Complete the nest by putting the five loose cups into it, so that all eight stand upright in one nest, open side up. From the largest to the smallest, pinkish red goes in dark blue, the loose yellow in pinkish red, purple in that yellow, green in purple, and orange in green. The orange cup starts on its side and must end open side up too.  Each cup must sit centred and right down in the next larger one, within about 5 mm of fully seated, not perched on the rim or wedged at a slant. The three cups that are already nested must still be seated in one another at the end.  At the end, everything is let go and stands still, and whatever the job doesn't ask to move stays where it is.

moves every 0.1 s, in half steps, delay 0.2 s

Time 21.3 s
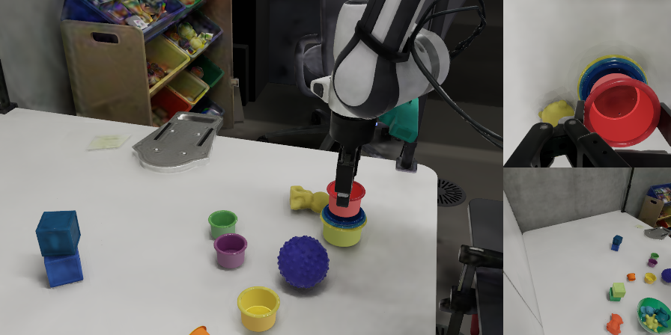C532 R544642452500600501473501404069e585484402

R503504499
R503502499
hold
R504498497
R504498497
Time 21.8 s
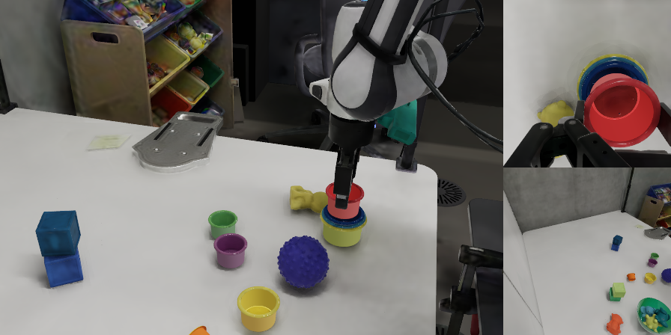C532 R544643452500600500473500404069e585484402

R504498497
R504498497
R504498497
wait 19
R502502501
R501506503
R501510503
R501514503
R499520502
R498524504
R498524504
R495530504
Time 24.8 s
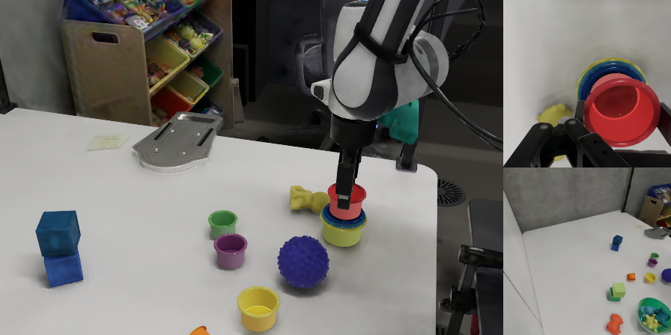C532 R545643452501600500473500404069e585484403

R494534506
R494532508
R493536510
R493540510
R490538510
